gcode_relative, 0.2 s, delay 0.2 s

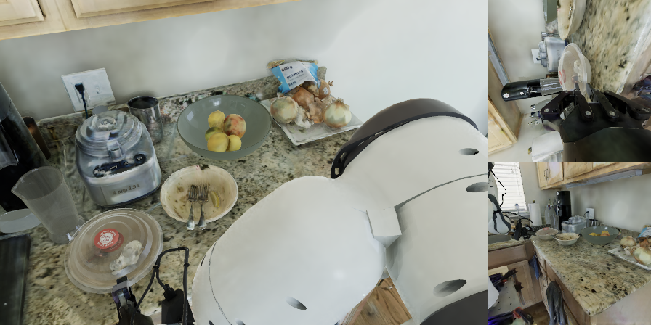R 413 530 74, 94 2 -34, -34 0 -94, 24. Camera 19 450 741, 65 -31 -69, -43 -90 0

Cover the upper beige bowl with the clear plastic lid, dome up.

G91 G1 X-17.8 Y-0.1 Z7.1 A0.0 B0.0 C0.0 S24.3
